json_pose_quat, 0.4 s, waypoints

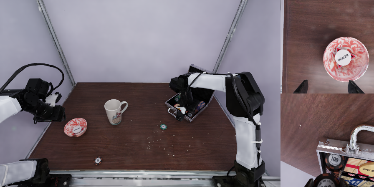R 359 -285 83, 10 -41 -91, 73 65 -21, 38. L 238 409 151, 41 1 -91, 4 -100 0, 57. Camera -178 6 652, 77 1 -63, 1 -100 0
{"right": {"position": [0.359, -0.285, 0.083], "rotation": [0.128, 0.381, 0.899, -0.173], "gripper": 0.038}, "left": {"position": [0.238, 0.409, 0.151], "rotation": [0.003, -0.978, -0.019, -0.207], "gripper": 0.057}}

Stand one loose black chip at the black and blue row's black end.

{"right": {"position": [0.360, -0.284, 0.085], "rotation": [0.134, 0.381, 0.899, -0.167], "gripper": 0.027}, "left": {"rotation": [0.002, -0.978, -0.018, -0.207], "gripper": 0.056}}
